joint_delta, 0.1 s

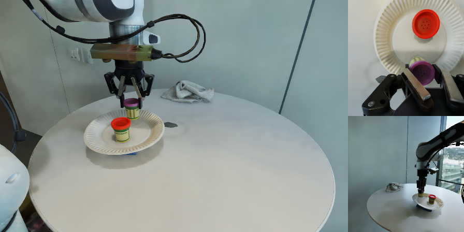R joints -1 -29 -3 -144 -3 116 -21, 388 -33 119, -2 1 -100, -31 95 1, 51. Camera -62 -350 346, 84 33 -44, 38 -92 3

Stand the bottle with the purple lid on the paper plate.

R499481508482499504521460
